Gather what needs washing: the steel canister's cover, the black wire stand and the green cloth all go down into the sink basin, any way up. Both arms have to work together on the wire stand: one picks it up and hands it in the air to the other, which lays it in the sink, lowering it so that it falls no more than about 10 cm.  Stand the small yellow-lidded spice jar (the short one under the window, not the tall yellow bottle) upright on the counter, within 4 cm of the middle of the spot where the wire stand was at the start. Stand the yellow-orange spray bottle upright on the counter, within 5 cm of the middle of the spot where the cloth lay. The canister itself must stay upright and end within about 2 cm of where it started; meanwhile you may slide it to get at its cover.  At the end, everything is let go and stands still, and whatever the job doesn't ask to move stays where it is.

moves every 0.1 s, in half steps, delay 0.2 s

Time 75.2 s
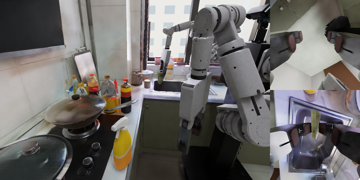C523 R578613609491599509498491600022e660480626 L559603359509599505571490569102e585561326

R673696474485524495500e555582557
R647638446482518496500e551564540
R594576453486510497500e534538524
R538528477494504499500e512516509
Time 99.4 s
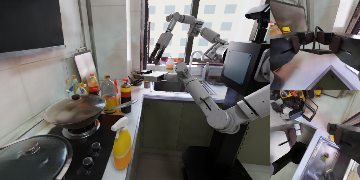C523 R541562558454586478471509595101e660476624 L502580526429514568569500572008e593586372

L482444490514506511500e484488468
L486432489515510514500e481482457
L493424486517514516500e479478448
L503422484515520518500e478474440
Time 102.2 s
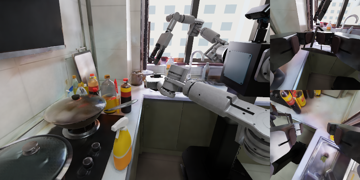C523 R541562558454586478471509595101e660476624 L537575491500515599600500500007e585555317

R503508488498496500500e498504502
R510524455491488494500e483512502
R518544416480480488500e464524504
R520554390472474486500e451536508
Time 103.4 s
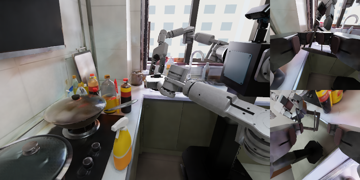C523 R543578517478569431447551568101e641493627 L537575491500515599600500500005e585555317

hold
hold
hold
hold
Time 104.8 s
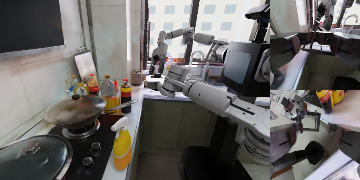C523 R542578516478568430447552567101e640495627 L537575491500516599600500500006e585555317

hold
hold
hold
hold
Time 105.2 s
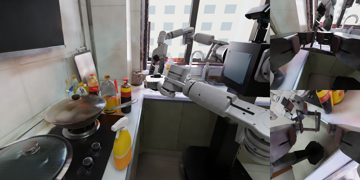C523 R542578516478568430447552567101e640495627 L537575491500516599600500500009e585555317

hold
hold
hold
hold
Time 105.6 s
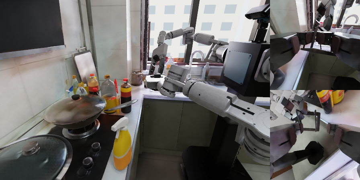C523 R542578516478568430447552567101e640495627 L537575491500516599600500500007e585555317

hold
hold
hold
hold
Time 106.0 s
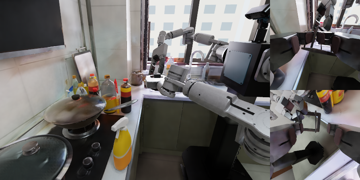C523 R542578516478568430447552567101e640495627 L537575491500516599600500500009e585555317

hold
hold
hold
hold
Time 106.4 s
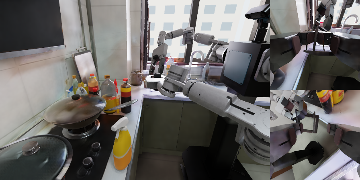C523 R542578516478568430447552567101e640495627 L537575491500516599600500500006e585555317

hold
hold
hold
hold
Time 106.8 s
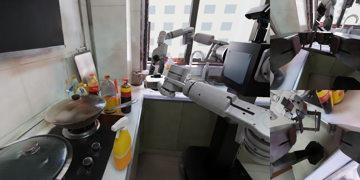C523 R542578516478568430447552567101e640495627 L537575491500516599600500500006e585555317

hold
hold
hold
hold
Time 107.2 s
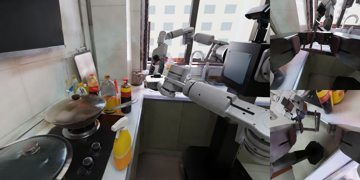C523 R542578516478568430447552567101e640495627 L537575491500516599600500500005e585555317

hold
hold
hold
hold
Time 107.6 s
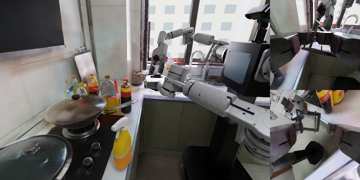C523 R542578516478568430447552567101e640495627 L537575491500516599600500500006e585555317

hold
hold
hold
hold
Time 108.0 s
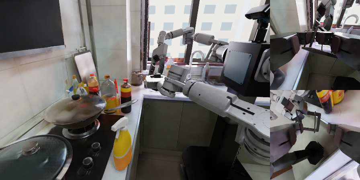C523 R542578516478568430447552567101e640495627 L537575491500516599600500500006e585555317

hold
hold
hold
hold
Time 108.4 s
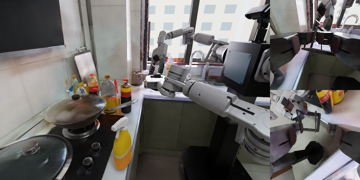C523 R542578516478568430447552567101e640495627 L537575491500516599600500500008e585555317

hold
hold
hold
R498510491500498500460
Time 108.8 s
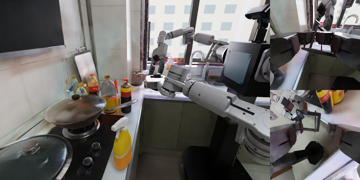C523 R542578516478568430447552567101e640495627 L537575491500516599600500500006e585555317

R496518483500498500460
R494520482500500498493
R494520480500500498488e485492484
R494520480e487492485
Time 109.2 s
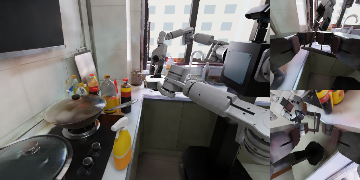C523 R541579514478568430447552567054e639495626 L537575491500516599600500500005e585555317

R496522483
R496518483
R498518483
R498518483
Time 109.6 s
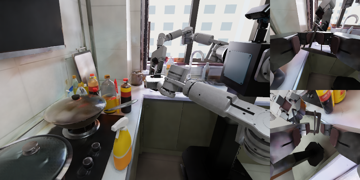C523 R540583510478568430447552567050e636495624 L537575491500516599600500500005e585555317

R497516485
R497514485
R497514487
R498514489
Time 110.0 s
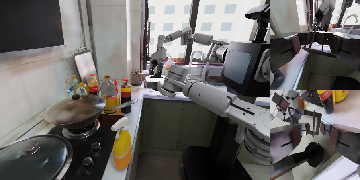C523 R539587507478568430447552567050e634496623 L537575491500516599600500500005e585555317

R498512489e492494490
R498510489e492492488
R499512494
R497508493
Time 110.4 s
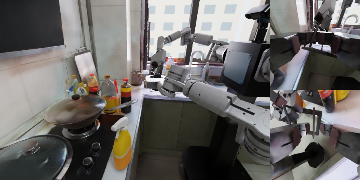C523 R538590505479568430448552567050e632496621 L537575491500516599600500500007e585555317

R499508494
R499506494
R499506494
R499506494
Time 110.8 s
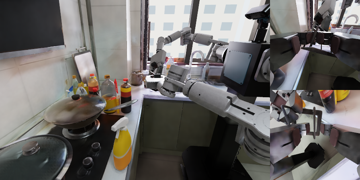C523 R538591504478568430447552567050e631496620 L537575491500516599600500500009e585555317

R499504496
R499504496
R499504496
R499504496
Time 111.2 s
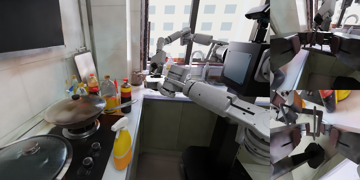C523 R538592502479568430447552567050e630496620 L537575491500516599600500500008e585555317

hold
R500500500500498500460
R500498500500498500460
R500496500500500500491
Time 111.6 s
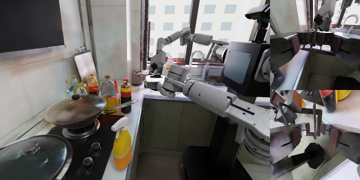C523 R537593502479568430447552567050e629497619 L537575491500516599600500500007e585555317

R500496500
R500494500
R500494500
R500494500
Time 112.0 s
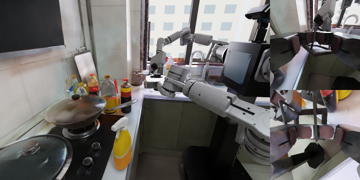C523 R538593502479568430447552567000e629497619 L537575491500516599600500500006e585555317

R500494500
R500496500
hold
hold
